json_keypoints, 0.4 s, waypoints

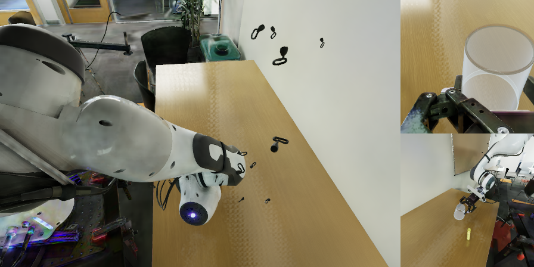R 577 -17 111, 53 65 -54, 84 -50 23, 77. Camera 324 -467 798, 25 67 -70, 94 -35 1
{"arm": {"points": [513.1, -94.7, 176.3, 536.8, 7.0, 100.1, 617.6, -40.9, 122.3]}}

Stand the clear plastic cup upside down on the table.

{"arm": {"points": [506.9, -91.8, 146.0, 532.6, 18.1, 82.9, 605.8, -44.1, 77.7]}}
